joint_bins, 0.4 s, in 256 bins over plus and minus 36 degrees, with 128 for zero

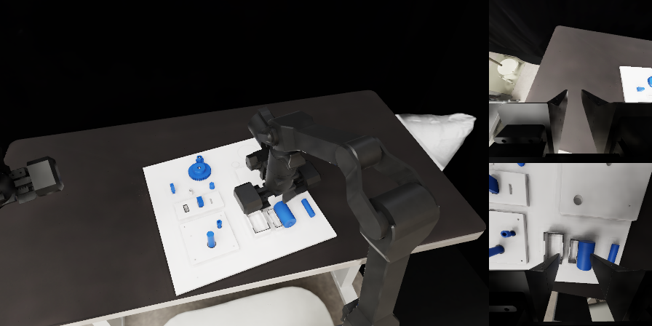R joints 12 101 73 -56 0 -1, 331 -182 68, 10 2 -99, 22 -97 1, 48. L joints 10 82 74 -45 -1 -2, 370 318 201, 58 12 -81, 21 -98 1, 22. Camera -122 -4 708, 67 -16 -72, -23 -97 0

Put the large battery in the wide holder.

116 138 142 107 127 127 143 128 128 128 128 128 128 65
